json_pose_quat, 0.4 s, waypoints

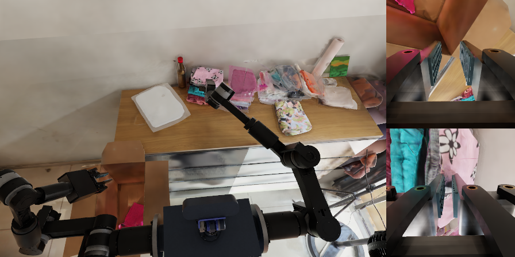R 761 -95 470, 85 -6 -53, 52 -14 84, 9. L 238 395 510, 44 -21 -87, 83 47 31, 23. Camera -86 49 1345, 54 -3 -84, -9 -100 -2
{"right": {"position": [0.761, -0.095, 0.470], "rotation": [0.338, 0.668, 0.564, 0.349], "gripper": 0.009}, "left": {"position": [0.238, 0.395, 0.510], "rotation": [0.253, 0.513, 0.820, 0.029], "gripper": 0.023}}

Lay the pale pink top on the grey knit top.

{"right": {"position": [0.761, -0.094, 0.469], "rotation": [0.339, 0.671, 0.559, 0.350], "gripper": 0.034}, "left": {"gripper": 0.025}}
